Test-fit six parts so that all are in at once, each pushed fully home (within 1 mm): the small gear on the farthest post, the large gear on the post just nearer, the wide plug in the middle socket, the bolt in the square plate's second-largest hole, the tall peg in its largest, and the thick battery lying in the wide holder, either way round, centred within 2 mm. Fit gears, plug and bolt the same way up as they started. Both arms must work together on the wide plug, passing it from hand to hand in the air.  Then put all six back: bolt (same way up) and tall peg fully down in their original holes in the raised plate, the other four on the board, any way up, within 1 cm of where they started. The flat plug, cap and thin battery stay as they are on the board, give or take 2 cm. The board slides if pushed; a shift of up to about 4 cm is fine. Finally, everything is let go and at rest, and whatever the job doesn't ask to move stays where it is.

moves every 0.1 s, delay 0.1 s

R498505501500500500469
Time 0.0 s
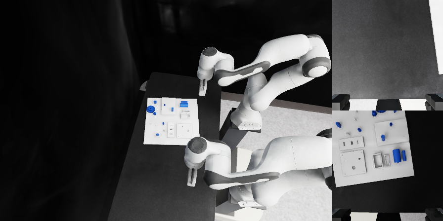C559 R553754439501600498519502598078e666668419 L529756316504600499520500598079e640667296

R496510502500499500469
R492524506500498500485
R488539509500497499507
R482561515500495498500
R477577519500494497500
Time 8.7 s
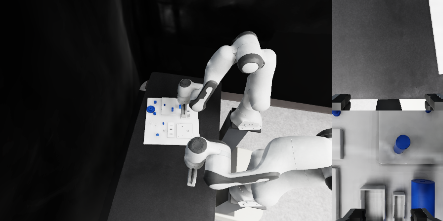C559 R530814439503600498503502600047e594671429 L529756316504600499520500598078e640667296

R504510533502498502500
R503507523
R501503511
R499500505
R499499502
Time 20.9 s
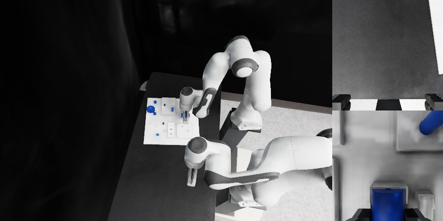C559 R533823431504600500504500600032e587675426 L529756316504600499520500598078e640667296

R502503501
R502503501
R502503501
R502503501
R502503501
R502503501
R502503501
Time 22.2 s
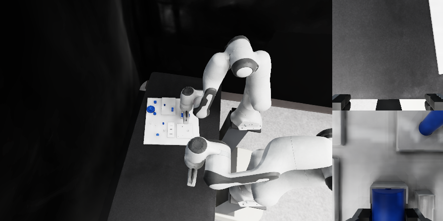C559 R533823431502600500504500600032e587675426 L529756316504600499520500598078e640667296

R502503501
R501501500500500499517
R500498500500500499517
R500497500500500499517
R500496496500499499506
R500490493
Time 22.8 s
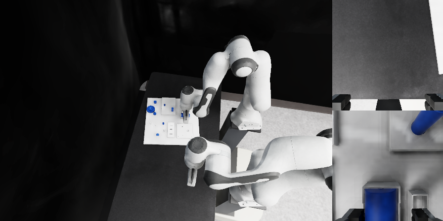C559 R533823432502600500505500600049e588675427 L529756316504600499520500598078e640667296

R500485493
R499471493
R498458494
R485451500500501500500
R472447506500502502500
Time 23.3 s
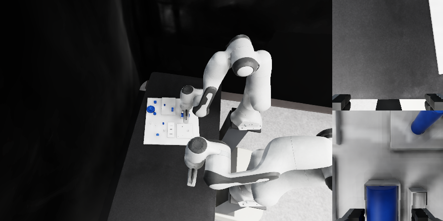C559 R533821432504600499505501600049e589674427 L529756316504600499520500598078e640667296

R458456515501505503500
R449468521501506503500
R450481522501507502482
R454490520500507501482
R462499514500506500500
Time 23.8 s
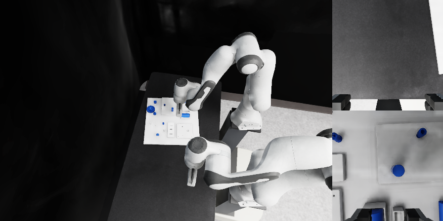C559 R520810438499600500509501600028e593672428 L529756316504600499520500598078e640667296

R468505510500505499507
R477507505500503499500
R484507502
R488501500
R490495499
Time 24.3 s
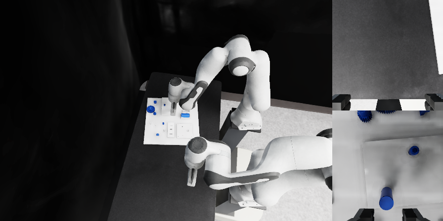C559 R513815442500600499513501599029e586676429 L529756316504600499520500598078e640667296

R489490499
R489488499
R490488499
R491488499
R493489499
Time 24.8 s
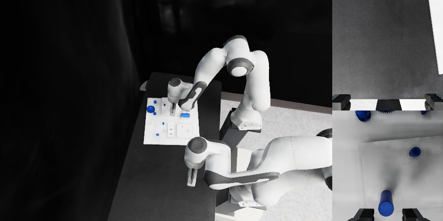C559 R512816442500600499513501599029e585677429 L529756316504600499520500598078e640667296

R496491498
R500493498
R502495498
R503496498
R503496498
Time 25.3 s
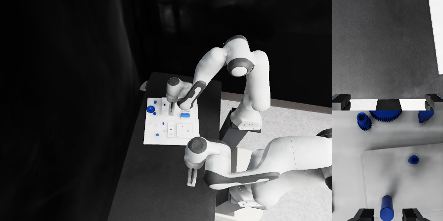C559 R510814442499600499514501599029e585677429 L529756316504600499520500598078e640667296

R503497499
R503498500
R503500501
R503501501
R503501500
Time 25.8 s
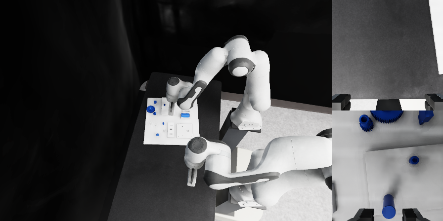C559 R510813442499600499514501599029e586676429 L529756316504600499520500598078e640667296

R503501500
hold
hold
hold
hold
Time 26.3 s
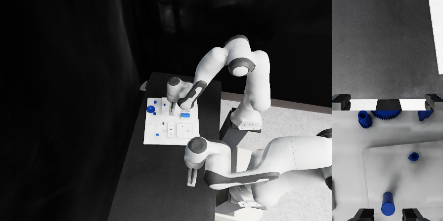C559 R511813442500600499514501599029e586676429 L529756316504600499520500598078e640667296

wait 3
R499506500
R498511500
R498517500
R498523500
R497526500
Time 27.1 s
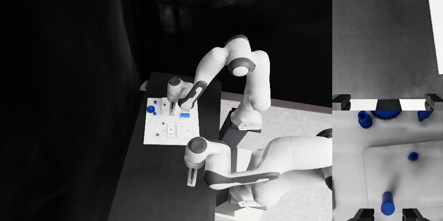C559 R511814442499600500514500599029e586676429 L529756316504600499520500598078e640667296

R496528500
R495526500
R494522499
R493518499
R492515499
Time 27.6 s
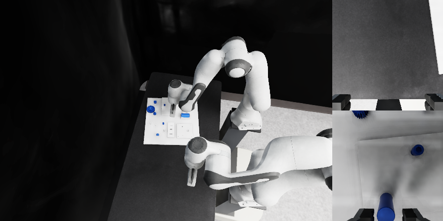C559 R512819442499600500514500599029e583679429 L529756316504600499520500598078e640667296

R491512499
R491512499
R491511499
R491511499
R491511499
R493509500
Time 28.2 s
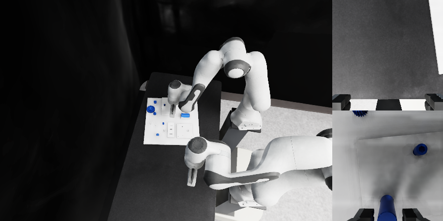C559 R512820442499600500514500599029e581680429 L529756316504600499520500598078e640667296

R495506501
R498502502
R500498502
R501496502
R501496501500500500471
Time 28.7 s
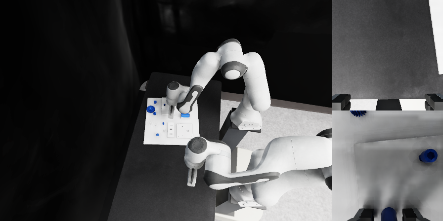C559 R510823442500600500514500599029e579682430 L529756316504600499520500598078e640667296

R502496500500500500471
R502496499500500500486
R502496499500500500486
R502496499500500500486
R502498499
R502500499
R502501499
R502501499
R502501500
R502501500
R502501500
R502501500
R502501500
R502501500
R502500500
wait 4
R502497500
R502494500
R502489500
R502485500
R502477499
R502471499
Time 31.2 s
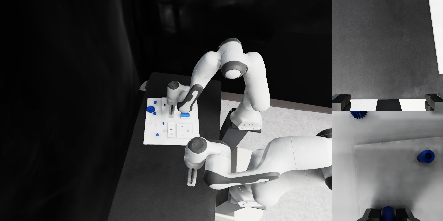C559 R510822442499600500514501599015e580681430 L529756316504600499520500598078e640667296

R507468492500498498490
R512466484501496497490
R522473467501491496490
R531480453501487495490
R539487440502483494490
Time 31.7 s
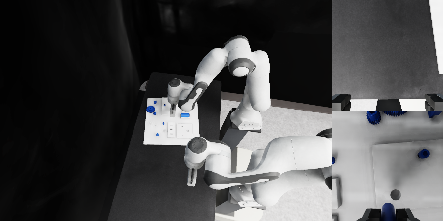C559 R512814437500600498511502599015e587676428 L529756316504600499520500598078e640667296

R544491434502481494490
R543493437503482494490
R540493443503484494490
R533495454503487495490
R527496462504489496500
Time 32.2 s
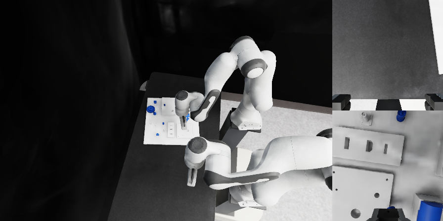C559 R527813412508600498488503599000e594671421 L529756316504600499520500598078e640667296

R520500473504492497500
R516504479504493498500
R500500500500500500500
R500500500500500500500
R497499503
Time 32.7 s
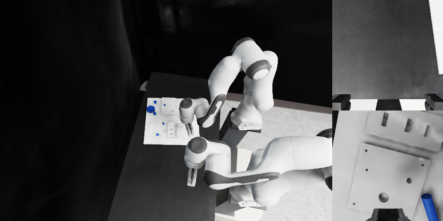C559 R534814403511599499479503598000e596670418 L529756316504600499520500598078e640667296

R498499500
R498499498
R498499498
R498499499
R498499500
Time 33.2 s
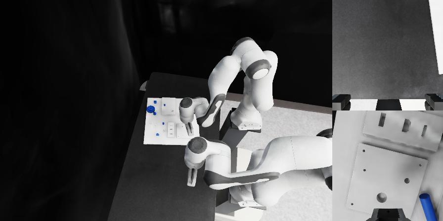C559 R534814404511599499479503598000e595670418 L529756316504600499520500598078e640667296

R498499500
R498499501500504501540
R499500503501507501540
R500500508501517501540
R502501512502525501532
R504502517502533502516
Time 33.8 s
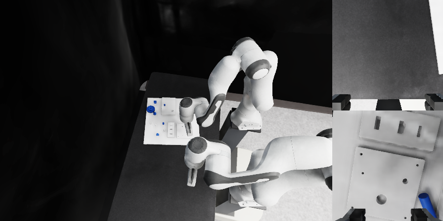C559 R533814404509600498491502600056e595670418 L529756316504600499520500598078e640667296

R506503519502537503508
R507503519503539503500
R508503518503540503500
R508502516503541503500
R508501515503541503500
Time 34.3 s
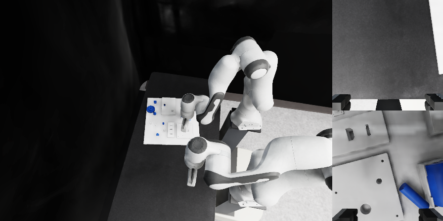C559 R534815412505600498534500594064e595671419 L529756316504600499520500598078e640667296

R508501515502540503500
R508500515502539503500
R507500513502535502500
R507500511502530502500
R505499507502522502500
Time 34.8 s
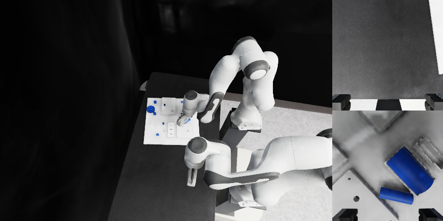C559 R536816418501600499574500567064e595670419 L529756316504600499520500598078e640667296

R504499504501516501500
R504499501501510501500
R503499500500506501500
R503499499500504500500
R503499499500503500500
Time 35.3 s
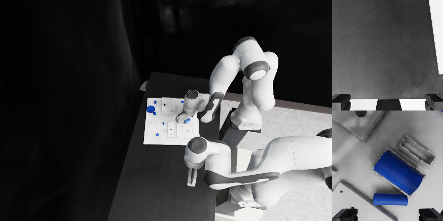C559 R536816420500600500584500554064e596670418 L529756316504600499520500598078e640667296

R503499498
R503499498
R503499498
R502498499
R501498500
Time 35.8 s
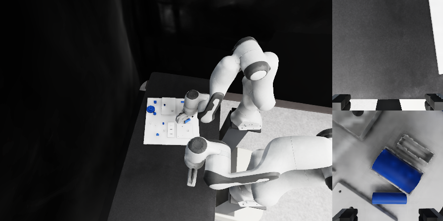C559 R537817420500600500585500553064e596670418 L529756316504600499520500598078e640667296

R500498500
hold
R501499501e501499500
R502500501e500500501
R502501502e500500501
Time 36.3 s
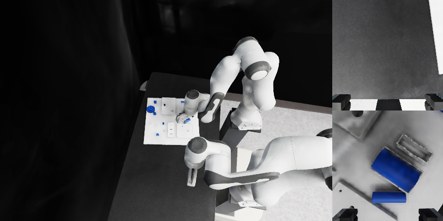C559 R537816420500600500585500552064e596670418 L529756316504600499520500598078e640667296

R502501501e499500501
hold
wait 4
R499506500
R499511500
R499517500
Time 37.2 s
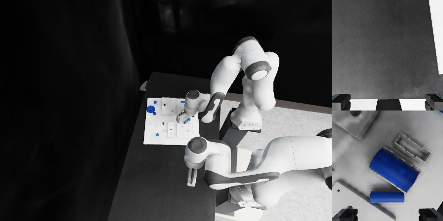C559 R538816420499600500585500552064e596670418 L529756316504600499520500598078e640667296

R499522500
R498526501
R498528502
R497526502
R495523502
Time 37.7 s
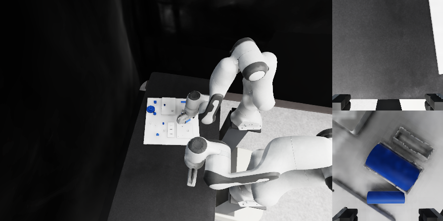C559 R539820420498600500586501551064e593672418 L529756316504600499520500598078e640667296

R494519501
R492516500
R491515500
R491514500
R491514500
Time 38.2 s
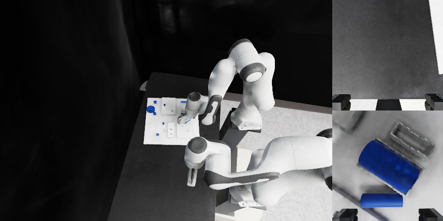C559 R540822420499600500586501551064e591673417 L529756316504600499520500598078e640667296

R492514500
R492514500
R493513500
R496511501500500498460
R499508501500500499460
R500504500500500499460
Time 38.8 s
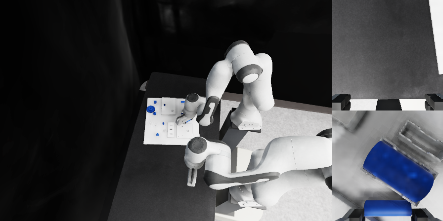C559 R537824420499600500585501552048e588675417 L529756316504600499520500598078e640667296

R500500500500500500460
R500500500500500500460
hold
hold
hold
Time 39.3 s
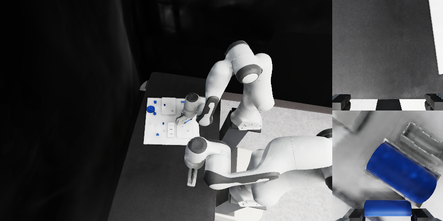C559 R537824420499600500585501552048e588675417 L529756316504600499520500598078e640667296

hold
R502500500500500500514
R502500500500500500510
R502500500500500500509
hold
hold
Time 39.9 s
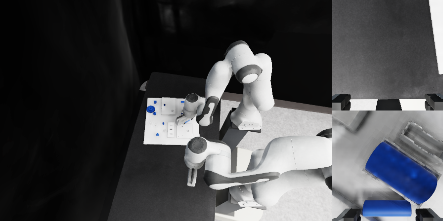C559 R537824420499600500585501552056e587675417 L529756316504600499520500598078e640667296

R500498500
R500498500
R500498500
R501499500
R501500499
hold
R501501500
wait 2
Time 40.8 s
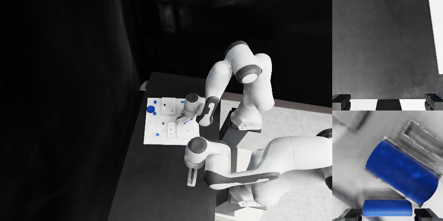C559 R537825419499600500585501552055e587676417 L529756316504600499520500598078e640667296

hold
hold
hold
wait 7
R501500500500500500460
R501500500500500500460
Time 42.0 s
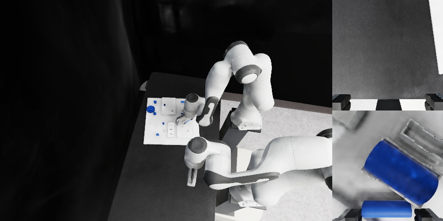C559 R537825420499600500585501552051e587676417 L529756316504600499520500598078e640667296

R501500500500500500460
R500500500500500500460
R500500500500500500460
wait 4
R501496499
R501492499
R501485497500499500490
R500478496500497500490
R497477488500488499490
